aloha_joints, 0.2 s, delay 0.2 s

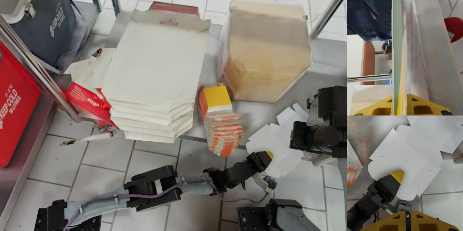R joints -4 61 78 -86 6 9, 190 -358 259, 34 -13 -93, -24 -97 4, 0. L joints -77 166 117 44 -15 90, 209 -356 28, 48 -87 -7, -2 7 -100, 2. Camera -34 -18 875, 43 0 -90, -1 -100 0
[-1.339, 2.898, 2.050, 0.773, -0.269, 1.571, 0.02, -0.063, 1.058, 1.354, -1.505, 0.104, 0.158, 0.00]

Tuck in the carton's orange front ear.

[-1.341, 2.842, 2.017, 0.793, -0.255, 1.570, 0.00, -0.063, 1.058, 1.353, -1.505, 0.104, 0.158, 0.00]
